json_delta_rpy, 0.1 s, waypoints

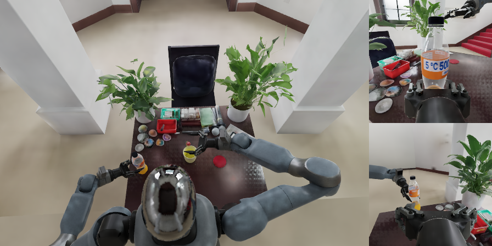R 418 -53 320, 23 91 -35, 97 -25 0, 102. L 376 218 157, 45 -83 -34, -88 -48 0, 57. Camera -92 -40 1299, 55 -1 -84, -5 -100 -2

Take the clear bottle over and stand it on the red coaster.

{"right": {"position": {"x": 0.7, "y": -0.1, "z": 1.0}, "rotation": {"roll": -0.5, "pitch": 0.0, "yaw": -0.1}, "grip": 1.00}, "left": {"position": {"x": -0.5, "y": -10.0, "z": 10.0}, "rotation": {"roll": 0.1, "pitch": 0.0, "yaw": -0.1}, "grip": 0.34}}
